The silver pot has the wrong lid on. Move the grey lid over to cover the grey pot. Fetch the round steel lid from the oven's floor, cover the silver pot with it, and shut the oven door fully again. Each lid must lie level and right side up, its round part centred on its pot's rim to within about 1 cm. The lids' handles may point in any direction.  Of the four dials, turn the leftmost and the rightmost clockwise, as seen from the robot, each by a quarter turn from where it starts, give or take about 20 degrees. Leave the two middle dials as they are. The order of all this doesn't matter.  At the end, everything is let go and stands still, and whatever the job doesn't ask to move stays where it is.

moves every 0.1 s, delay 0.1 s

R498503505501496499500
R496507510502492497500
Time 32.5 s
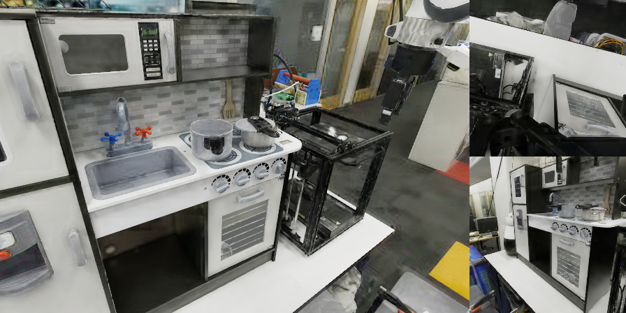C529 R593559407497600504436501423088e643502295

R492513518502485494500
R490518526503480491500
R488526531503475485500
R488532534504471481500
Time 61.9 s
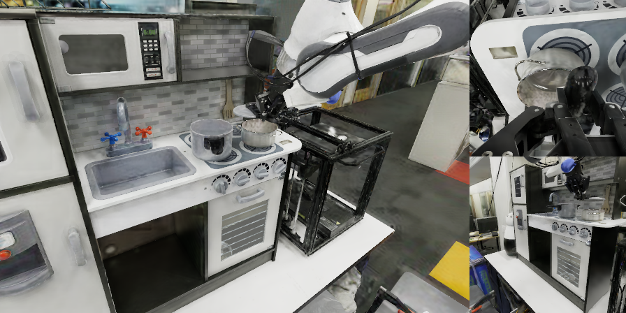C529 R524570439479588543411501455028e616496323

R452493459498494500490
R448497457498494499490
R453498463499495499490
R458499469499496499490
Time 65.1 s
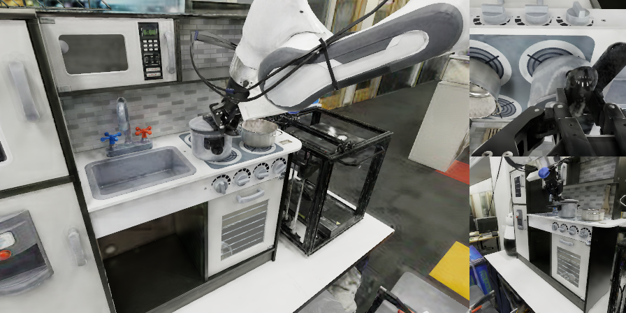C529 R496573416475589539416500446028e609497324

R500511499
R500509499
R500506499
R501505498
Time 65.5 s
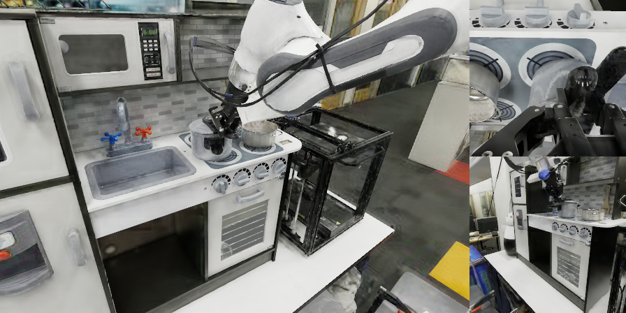C529 R496575416476589539416501446028e609497325

R501505498
R501505498
R501505498
R502504498
R502503498
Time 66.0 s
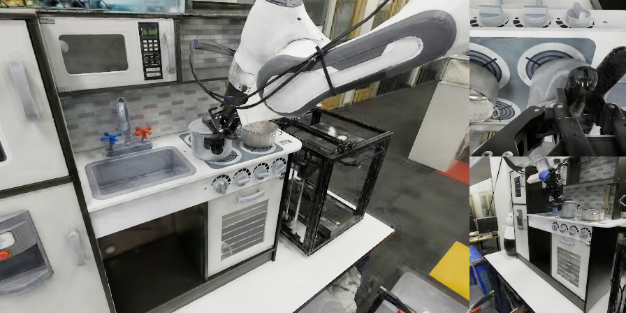C529 R496575416475588540416500446028e608497325

R503503498
R503502498
R503502498
R503501498
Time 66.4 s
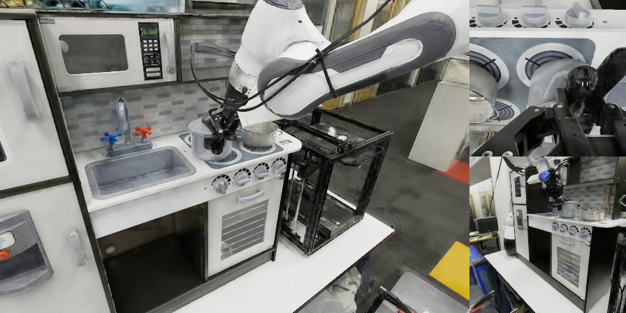C529 R496576416474588540416500446028e609497325

R503501498
R503500498
R502500499
hold
hold
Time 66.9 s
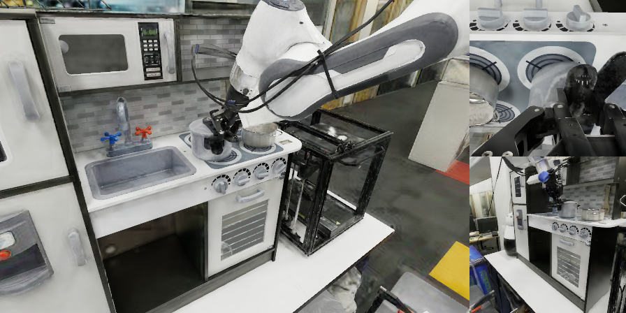C529 R496576416475588539416500446028e609497324

hold
hold
R500498500500499500524
R500498500500499500524
R500498500500499500524
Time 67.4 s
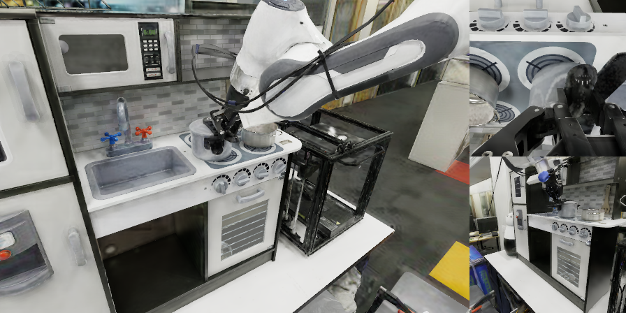C529 R496576416475588539416500446036e609497324

R500498500500499500516
R500497500500499500507
R500498500
R501489498
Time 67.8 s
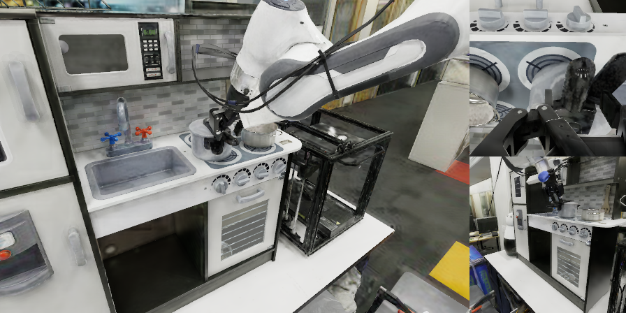C529 R497576416474588539416500446052e609497324

R503481495
R507473492498497501500
R509468490496494503500
R515468488491487507500
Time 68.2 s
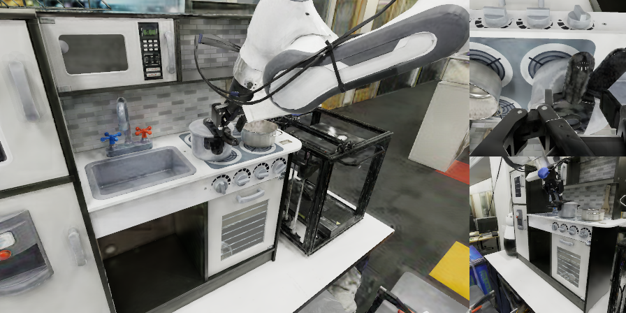C529 R498571415473588539417499444052e612496323

R522471488486481509500
R529476488481476510500
R532479487478473509500
R529487490478476510500
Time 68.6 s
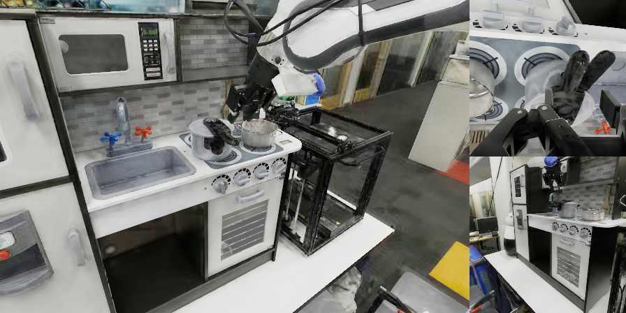C529 R505563412461590519429484432052e620496321

R523492494479479511500
R517506501479487515495
R513517507477493518495
R510533515476501523492
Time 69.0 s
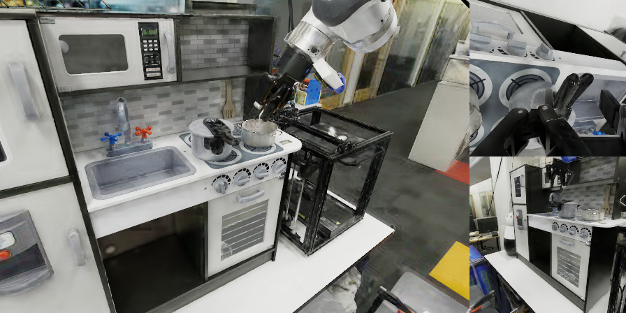C529 R515561409448585489447458426049e625496323

R509545521475506526500
R508556523475512526494
R508561523476515526500
R507563520478517523500
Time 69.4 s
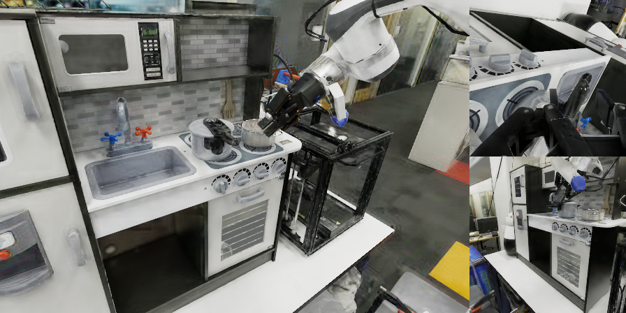C529 R520572413426562472460427445042e621497329

R506564518480518521500
R506563516483519517500
R506561515485519515500
R506556513488518512500
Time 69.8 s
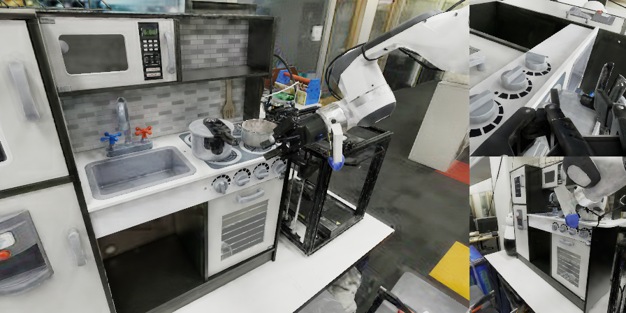C529 R521591416409534478472408472041e611499336

R507552511490516511500
R507550510491516510500
R507549509492516510500
R507551508492516509500
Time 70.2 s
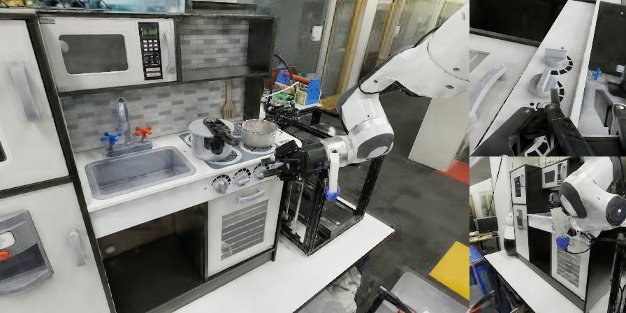C529 R523603418403522490480403483041e602502342

R506553507493516509500
R506555506493516510500
R507556506493516510500
R504555506494515510495
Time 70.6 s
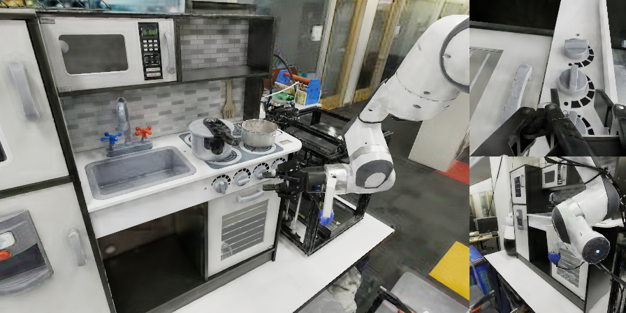C529 R524615419401510505489401493041e594507349

R502553507494514509495
R493543508496511507500
R486534508497507504500
R482522509498504502500
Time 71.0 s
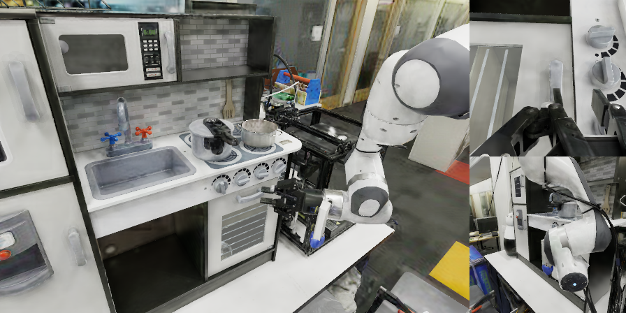C529 R523627419402501519498400498036e585516357

R480514510
R483509510
R486509509
R491511507
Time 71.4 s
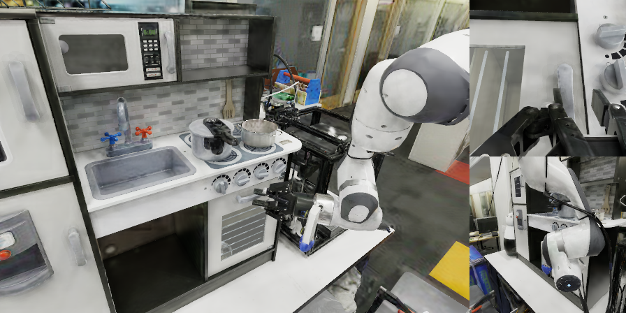C529 R518628420402499521501400498036e581519358

R494512506498500498500
R496512505497500498500
R497512504497500498500
R497512504497500498500
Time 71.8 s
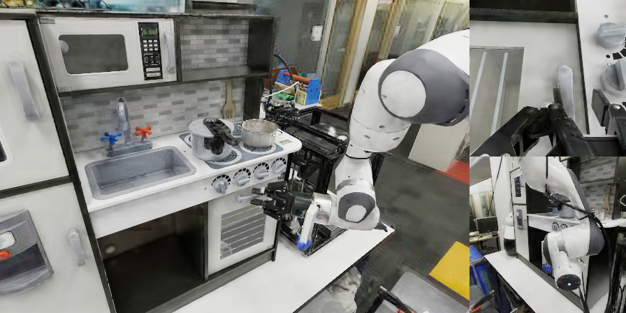C529 R516628421402498520501400498036e581519359

R498512504497500498500
R498512504497501498500
R499510504497501498500
R500506502
R501502501
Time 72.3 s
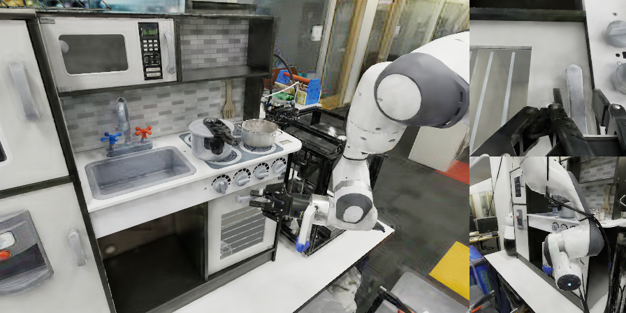C529 R516631422402500521500400500036e580520359

hold
R501498500
R501498500
R501498500
R501498500
R501498500
R500498500
R500498499
R500498499
R500498499
R500498499
R500498499
hold
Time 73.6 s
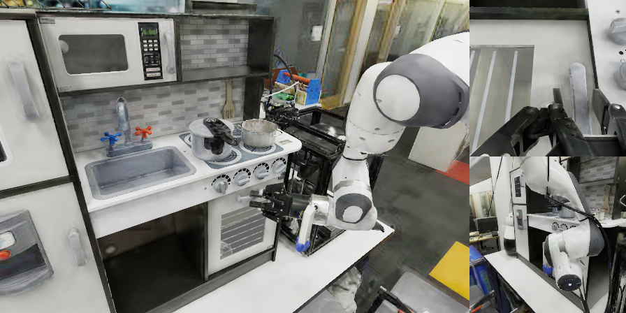C529 R516631422402501521499400500036e580521359

hold
hold
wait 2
R500499499500500500464
R499498501500500500464
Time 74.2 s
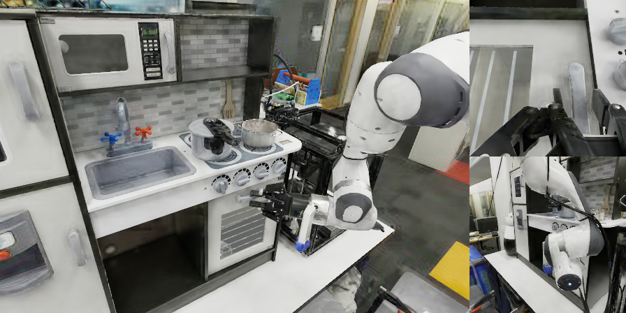C529 R516631422402501521499400500035e580520359

R498496502500500500467
R497496503500500500477
R497497503500499500485
R497497503500499501485
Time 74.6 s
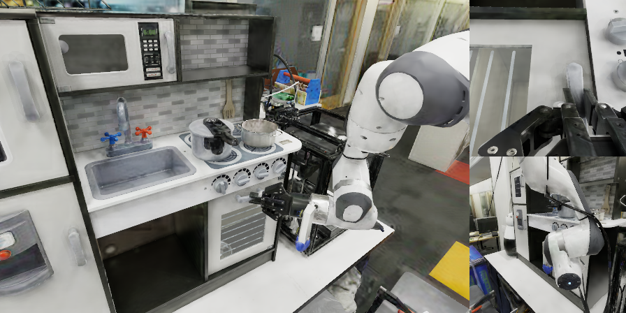C529 R516631422402501521499400500016e580520359

R503497498500496501485
R509497493500493501490
R518497486500489501490
R526497480500486501490
R535497477500485501490
R542497476501486502490
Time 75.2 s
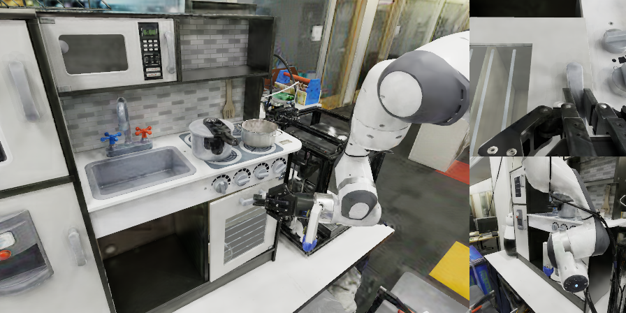C529 R519631419401502512498400501016e582520361

R549497479501489502490
R554497483501491503490
R558497489501495503490
R560497496502498503490
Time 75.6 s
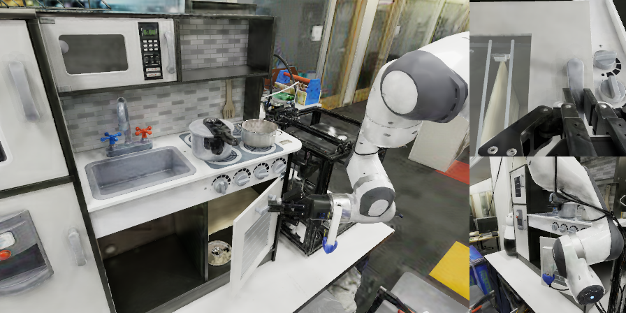C529 R531631412400503500497400502016e586520364

R561496504502501503490
R562496511502504503490
R560496519502506503490
R558496525501508503490
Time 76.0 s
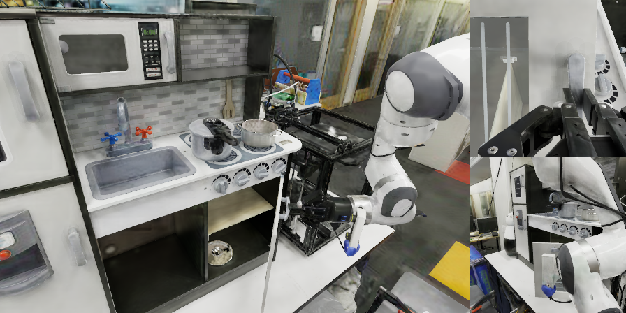C529 R545631410400503498497400501016e591520367

R551496528501508503490
R546496531501507503490
R538496531501506503490
R533496531501504503490
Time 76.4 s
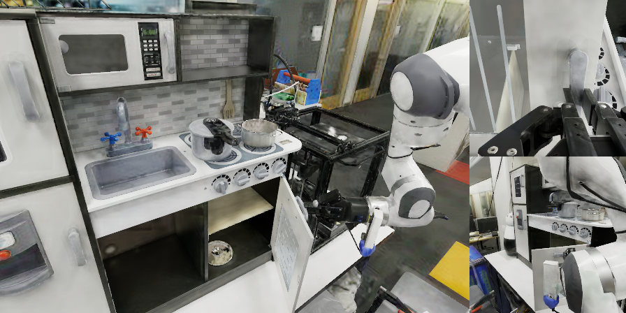C529 R557631413400503504498400501016e596521370

R526496529501503502490
R521496528
R515496525
R511496523
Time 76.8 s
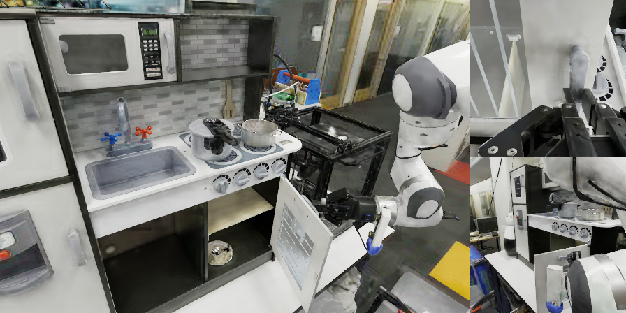C529 R563631416400502507498400501015e598522372

R508496521
R507496520
R506496520
R506496520
R506496520
R506496520
R506496520501500502521
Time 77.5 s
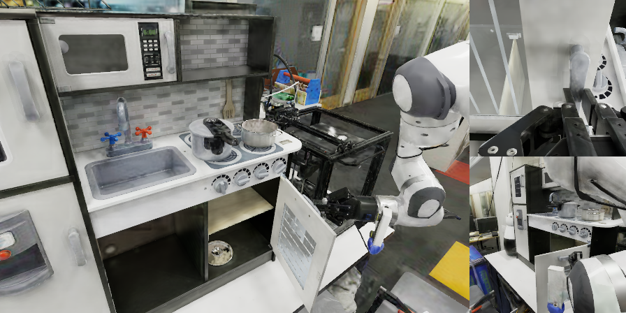C529 R564631416400502507498400501015e599522373

R507496520501500502521
R507496520501500502521
R506498513500500502511
R507502505
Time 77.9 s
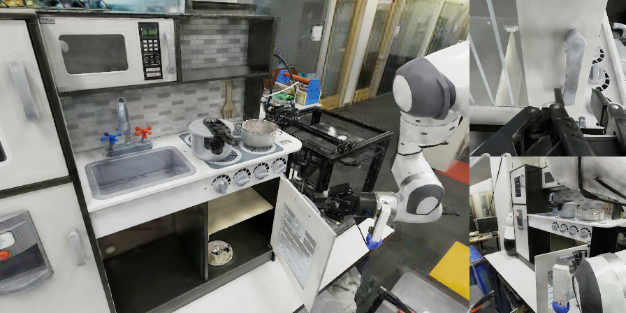C529 R565629421400501508498400499035e599523373

R508505499499502501500
R511505496499504500500
R514503496500506499500
R511493496503504496500
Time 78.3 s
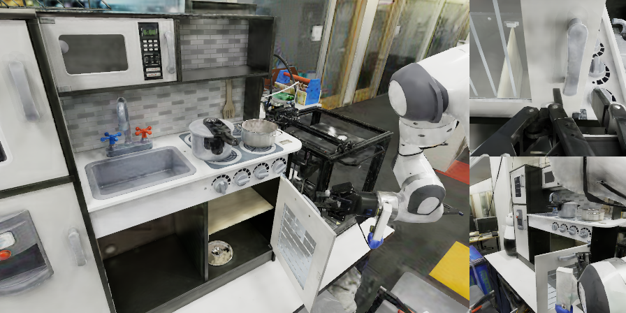C529 R567631422400501509499400500036e599524375

R507485497506501492500
R499472498511494487500
R491463496514488481500
R484453496518483477500
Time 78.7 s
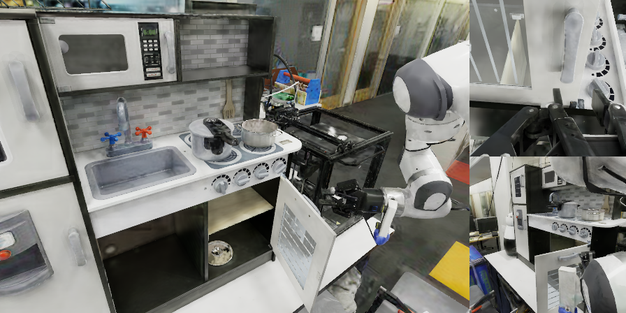C529 R571628424401507510492400496036e600520371

R481448497520480475500
R474451495518479475495
R469457493516479475495
R459471487513480475495
